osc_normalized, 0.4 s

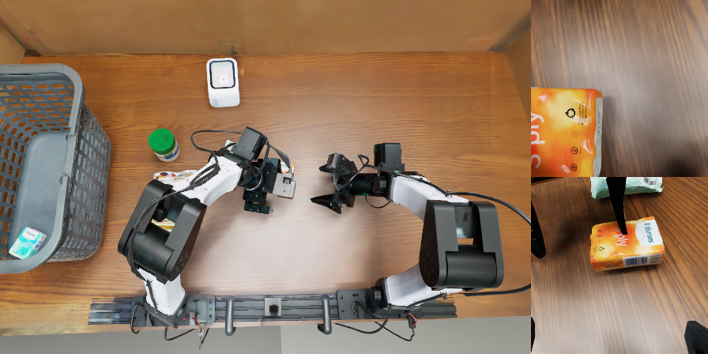R 300 -126 60, 21 82 -53, 93 -34 -16, 93. L 293 -4 29, -2 -52 -85, -97 21 -10, 98. Camera 37 40 896, 32 -3 -95, -3 -100 2

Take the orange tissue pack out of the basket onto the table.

[0.002, 0.000, -0.001, 0.002, 0.005, 0.008, -0.86, 0.007, 0.002, 0.001, 0.006, -0.012, 0.008, -0.99]
